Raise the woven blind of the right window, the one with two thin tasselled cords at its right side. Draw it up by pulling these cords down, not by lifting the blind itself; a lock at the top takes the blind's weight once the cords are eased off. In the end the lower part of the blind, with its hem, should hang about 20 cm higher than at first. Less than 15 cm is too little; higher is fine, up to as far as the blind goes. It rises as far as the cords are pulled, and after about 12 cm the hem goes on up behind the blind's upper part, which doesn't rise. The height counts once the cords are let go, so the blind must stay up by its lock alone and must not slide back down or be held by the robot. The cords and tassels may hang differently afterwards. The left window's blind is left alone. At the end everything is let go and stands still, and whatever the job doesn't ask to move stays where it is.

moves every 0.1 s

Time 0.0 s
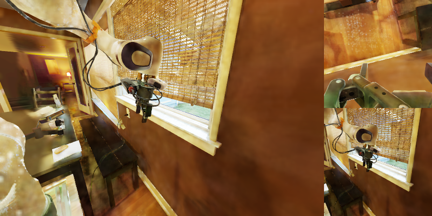C517 R471555378480598507453484587088e403459291

R510495502502500496464
R520490504504499492464
R533483506506498487466
R541478506507497484481
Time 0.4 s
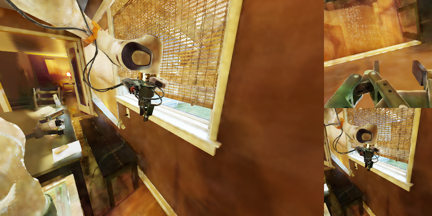C517 R476553380487598511452484586054e403459291

R542475504507497484500
R543472504507497483500
R545470504507496482500
R542471504507496483500
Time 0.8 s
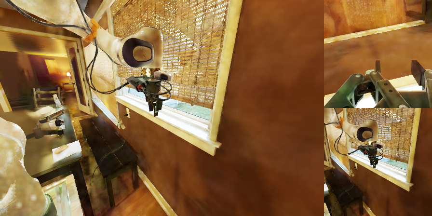C517 R488548383502598519448485584053e402459290

R542471504507496483500
R543471505507496482500
R541472504506496483500
R542472505506497483500
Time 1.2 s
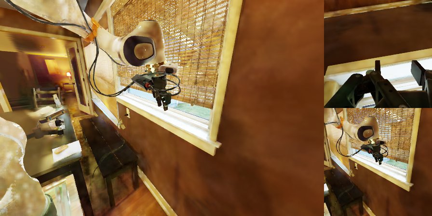C517 R500541386518595527445487582053e402459290

R543471507506497482500
R542473507506497483500
R543473509506496483500
R545475510506496482500
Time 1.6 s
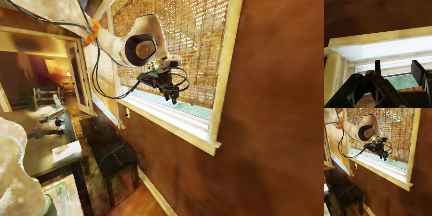C517 R511533388532588535441490580053e402459290

R544477511505497483500
R542480512504497484500
R538481513504497485500
R535482513503497487500
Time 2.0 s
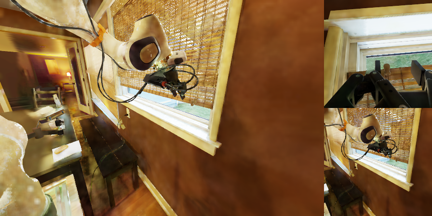C517 R520529391543581540439493579053e404458292

R532483511502497488500
R528485509501498490500
R524486508501498491500
R521488507501498493500
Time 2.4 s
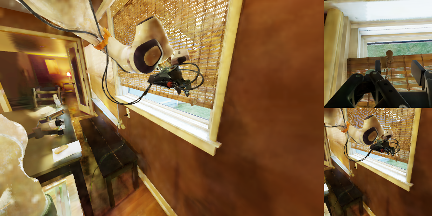C517 R527525395550575544438496578053e407458295

R518489507500498493500
R517489507500498494500
R516489507500499494500
R517490507500499494500
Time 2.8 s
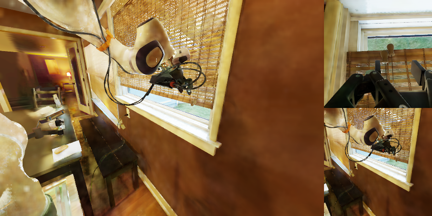C517 R530524396553572545437497578053e409458296

R515491506500499495500
R513493504500499496500
R511493503499499496500
R509493502499499497500
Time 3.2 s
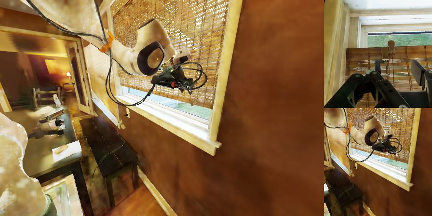C517 R531523397554571546437498578053e410458297

R509493501499499497500
R509493501499499497500
R508495501
R506498501
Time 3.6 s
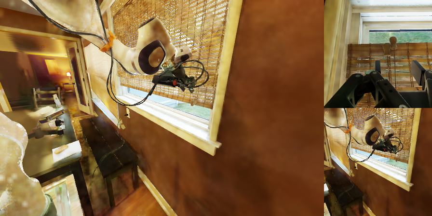C517 R532522397555570546436499577053e410458297

R503500501
hold
hold
hold
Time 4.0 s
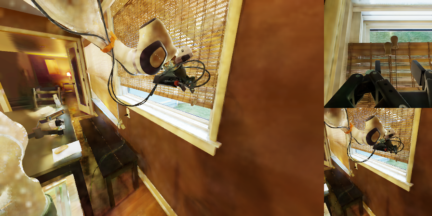C517 R533522397555570546436500577053e411459298

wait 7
R508504509
R517508518
R524511525
R524512525
R523511525
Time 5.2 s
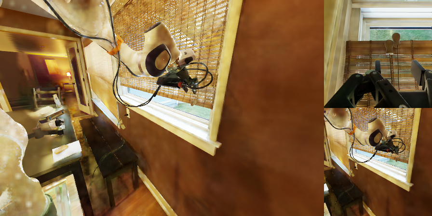C517 R537524401556569546436501577053e415459301

R520508523
R517505521
R514503518
R512503516
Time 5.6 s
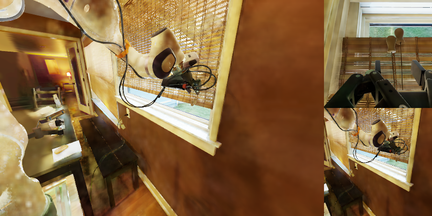C517 R543526405556570545436501577053e421460306

R509502514
R508502513
R507502513
R507503513
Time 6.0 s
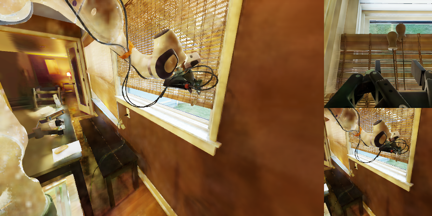C517 R545526407556569545436501577053e422461308

R506503513
R505503511501499502460
R503502509501499502460
R501502508501499502460
